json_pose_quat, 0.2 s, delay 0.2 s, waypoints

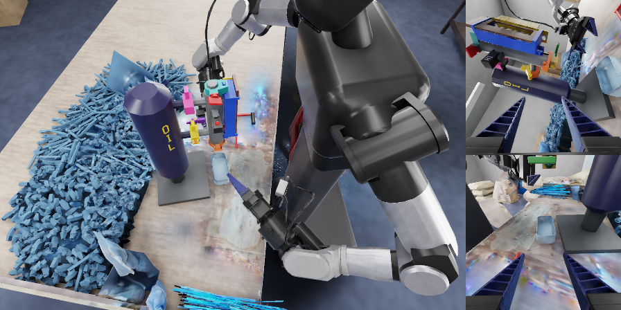R 312 -164 75, -12 94 -33, 99 13 0, 72. L 264 119 202, 58 -80 14, -11 -25 -96, 69. Camera 278 469 887, -3 -53 -85, -100 5 0
{"right": {"position": [0.312, -0.164, 0.075], "rotation": [0.435, -0.537, -0.612, -0.385], "gripper": 0.072}, "left": {"position": [0.264, 0.119, 0.202], "rotation": [0.148, -0.274, 0.594, -0.741], "gripper": 0.069}}

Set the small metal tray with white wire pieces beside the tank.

{"done": true}
